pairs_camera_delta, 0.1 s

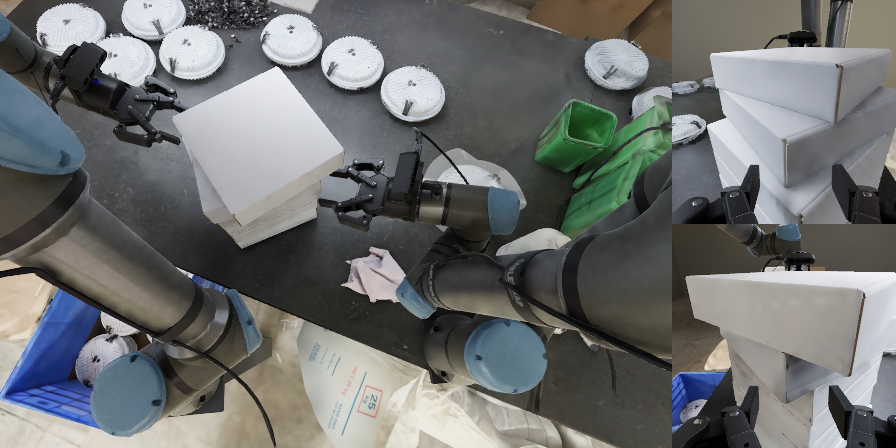R -16 -70 588, -94 -18 28, 27 -91 32, 63. L -304 -195 611, 92 34 20, -27 91 -32, 64. Camera 765, 4 -32 -95

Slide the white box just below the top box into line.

R: position x=-14 y=-5 z=+1 rotation rx=+0.2 ry=-0.1 rz=-0.3 grip=-21 | L: position x=+13 y=+4 z=-1 rotation rx=+0.0 ry=+0.0 rz=+0.0 grip=-22
